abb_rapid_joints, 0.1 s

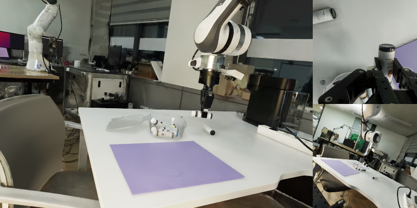R joints -8 35 9 -103 -9 137 -66, 655 -5 115, 0 -3 -100, -95 32 -1, 24. Camera -11 384 275, 94 -28 -19, -25 -96 13
MoveAbsJ [-8.4,35.0,9.2,-102.9,-9.5,137.0,-66.3], vmax, fine, tool0;
g_MoveTo 23.6;

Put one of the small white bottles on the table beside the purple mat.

MoveAbsJ [-12.9,31.5,10.5,-108.7,-7.5,139.3,-71.7], vmax, fine, tool0;
g_MoveTo 0.4;
